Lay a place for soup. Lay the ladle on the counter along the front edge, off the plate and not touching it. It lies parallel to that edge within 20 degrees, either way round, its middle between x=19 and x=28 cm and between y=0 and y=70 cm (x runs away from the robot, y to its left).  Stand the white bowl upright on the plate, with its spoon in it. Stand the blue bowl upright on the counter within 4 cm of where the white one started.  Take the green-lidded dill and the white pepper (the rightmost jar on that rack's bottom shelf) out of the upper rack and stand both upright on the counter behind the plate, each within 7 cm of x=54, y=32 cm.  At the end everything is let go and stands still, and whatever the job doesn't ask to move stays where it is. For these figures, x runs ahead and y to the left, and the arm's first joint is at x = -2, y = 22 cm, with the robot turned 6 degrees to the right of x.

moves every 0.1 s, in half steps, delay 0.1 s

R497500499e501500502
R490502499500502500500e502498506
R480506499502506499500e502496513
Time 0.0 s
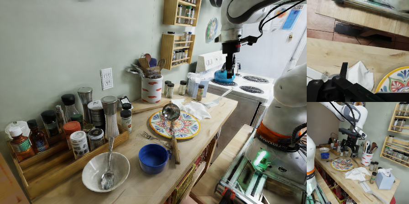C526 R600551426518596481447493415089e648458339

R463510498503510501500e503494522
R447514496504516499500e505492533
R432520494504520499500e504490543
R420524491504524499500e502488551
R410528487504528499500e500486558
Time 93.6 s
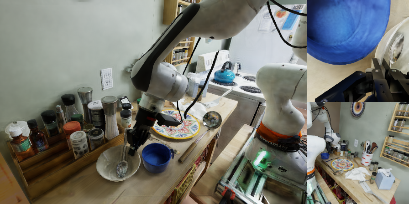C526 R487604349468584457449446433007e581463349

R501442502
R502412503
R505386497
R525396512
R544414531494504502494
R558438545493504500494
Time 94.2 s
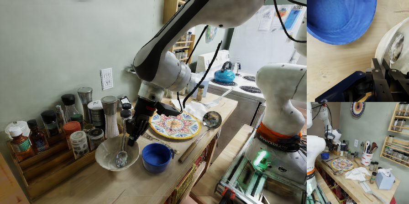C526 R487593354468586459450449430007e588459355

R568458556493502500494
R570468559493502500494
R569474562494502502494
R549474542494500502494
R546474541493498504494
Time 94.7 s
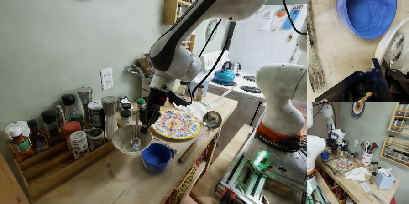C526 R498591366469586460448449432007e597455365

R547474546493496504494
R554476558496496505494
R542476542495498503494
R545476542493498504494
R546478544492496505494
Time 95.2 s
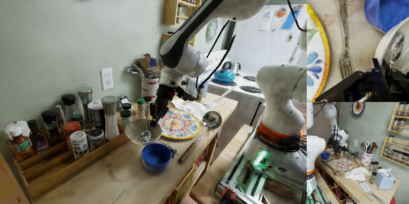C526 R507590378469586460447450432007e604453372

R553480556494496506494
R542480539493496504494
R544480541492496505494
R546482541492496505494
R552486554492496505494
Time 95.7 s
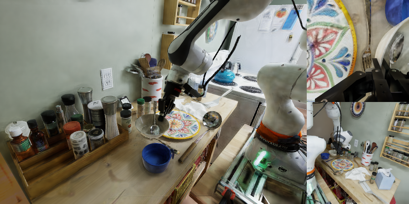C526 R516591389469586461447450432007e610453377

R541486540493496504494
R542486542492496505494
R543488544493496504494
R552490554493496504494
R541488540493496504494
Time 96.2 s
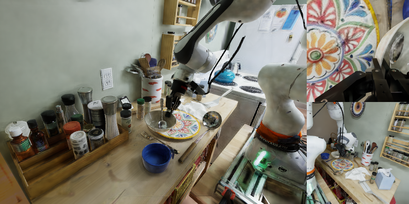C526 R524592400469586460447449432007e613453380

R541488545493496504494
R542490546493496504494
R549492556493496504494
R537490545495496503494
R538492551495496503494
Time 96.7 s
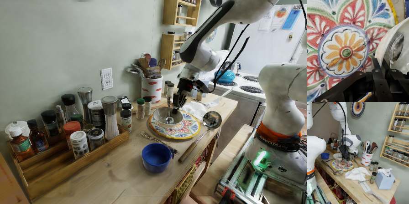C526 R534594410468586459448448432007e616453382

R539494556
R541498559
R536498555
R527510545
R514516532
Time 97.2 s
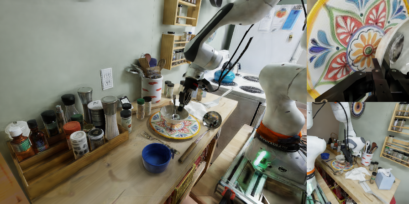C526 R542595420466584458449446433007e613453382

R509524525
R504526521501496494494
R502518518501496494494
R497514514501496494494
R492510510
